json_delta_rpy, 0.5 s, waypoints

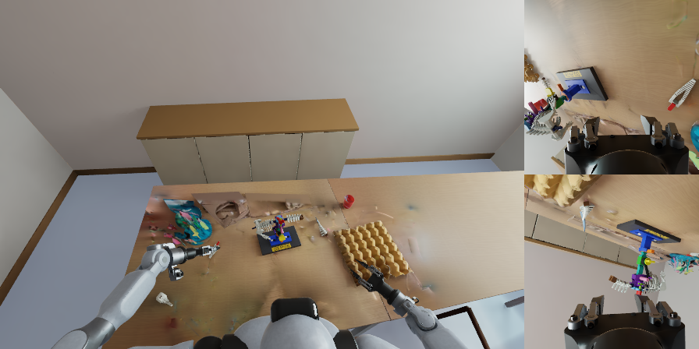R 346 -336 212, 78 62 -12, -63 74 -26, 47. L 464 284 178, 44 -60 -67, 18 79 -58, 61. Camera -54 53 1290, 66 -1 -75, -4 -100 -2

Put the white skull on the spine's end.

{"right": {"position": {"x": 1.2, "y": -2.3, "z": 2.5}, "rotation": {"roll": 0.2, "pitch": -0.4, "yaw": -0.4}, "grip": 0.53}, "left": {"position": {"x": -51.1, "y": 80.3, "z": -23.9}, "rotation": {"roll": 2.8, "pitch": 16.3, "yaw": 25.1}, "grip": 0.69}}
